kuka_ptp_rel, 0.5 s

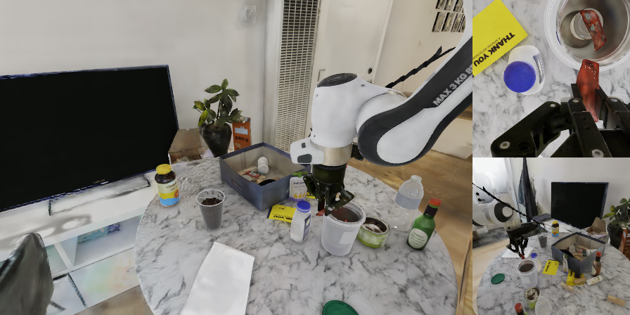R joints 10 7 4 -141 -16 146 -55, 455 97 175, -1 -15 -99, -99 14 -1, 17. Camera 264 596 583, 65 -61 -46, -69 -72 -2

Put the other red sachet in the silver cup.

PTP_REL {A1 -1.94, A2 -1.25, A3 -2.21, A4 -2.41, A5 -1.18, A6 1.90, A7 -4.26}
GRIP(0.0)
